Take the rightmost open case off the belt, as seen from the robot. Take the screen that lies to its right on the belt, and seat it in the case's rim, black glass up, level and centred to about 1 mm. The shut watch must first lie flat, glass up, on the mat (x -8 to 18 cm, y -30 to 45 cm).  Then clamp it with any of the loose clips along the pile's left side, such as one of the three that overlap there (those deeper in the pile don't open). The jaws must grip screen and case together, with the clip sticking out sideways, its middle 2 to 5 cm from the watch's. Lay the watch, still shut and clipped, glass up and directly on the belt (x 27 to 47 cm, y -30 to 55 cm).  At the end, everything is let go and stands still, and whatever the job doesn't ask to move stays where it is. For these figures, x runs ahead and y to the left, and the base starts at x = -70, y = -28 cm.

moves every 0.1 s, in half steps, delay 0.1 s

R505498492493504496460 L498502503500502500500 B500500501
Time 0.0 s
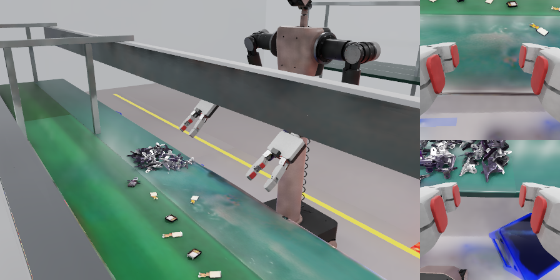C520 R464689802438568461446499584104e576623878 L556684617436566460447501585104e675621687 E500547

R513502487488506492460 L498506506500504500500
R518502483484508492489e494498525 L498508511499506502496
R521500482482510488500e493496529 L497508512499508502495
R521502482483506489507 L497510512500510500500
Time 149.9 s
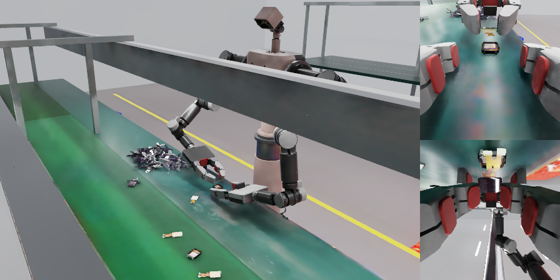C520 R512700658551525417586497552030e492630767 L519709649449530581585502553106e577622586 E500547

L484460526505502507500
L484460526505504507500
L484458526505504507500
L484458526505502507500
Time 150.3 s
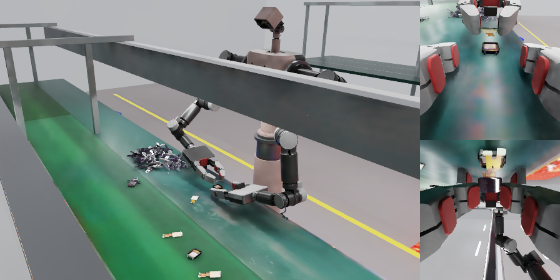C520 R512700658551525417586497552030e492630767 L519709649449530581585502553106e578622586 E500547

L484460526505502507500
L484460526505502507500
L484458526505504507500
L484458526506504506500
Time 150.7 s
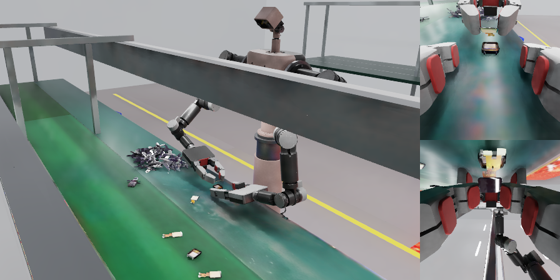C520 R512700658551525417586497552030e492630767 L519709649449530581585502553106e577622587 E500547

L484460526508502506500
L484460526507502508500
L485458524505502507500e476482503
L484458526505502507500e475482505
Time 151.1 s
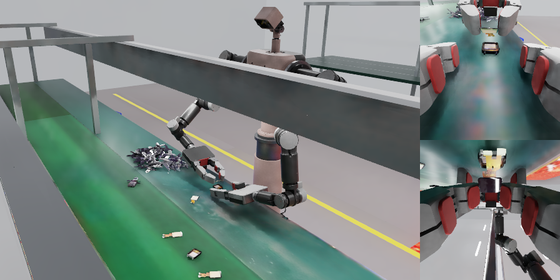C520 R512700658551525417586497552030e492630767 L519709649449530581585502553106e578622586 E500547

L482460525505504507500
L484460526505504507500
L484458526505502507500
L482458525505502507500
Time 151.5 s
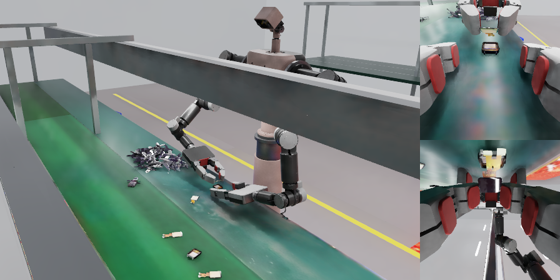C520 R512700658551525417586497552030e492630767 L519709649449530581585502553106e578622586 E500547

L484460526506504506500
L484460526506504506500
L484458526505502507500
L484458526505502507500
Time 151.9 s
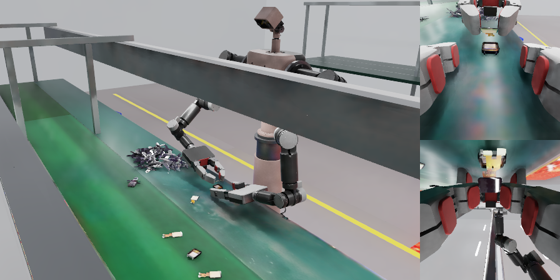C520 R512700658551525417586497552030e492630767 L519709649449530581585502553106e578622586 E500547

L484458526507502508500
L484460526507502508500
L484460526505504507500
L484458526505504507500
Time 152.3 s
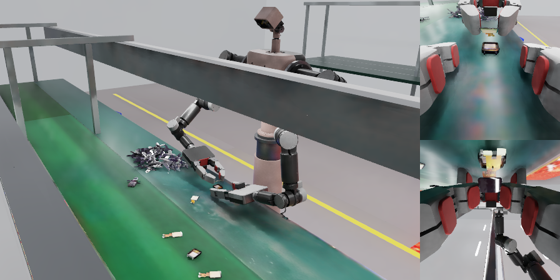C520 R512700658551525417586497552030e492630767 L519709649449530581585502553106e578622586 E500547

L484458526505502507500
L484460526505502507500
L482458525506502506500
L482458525506502506500
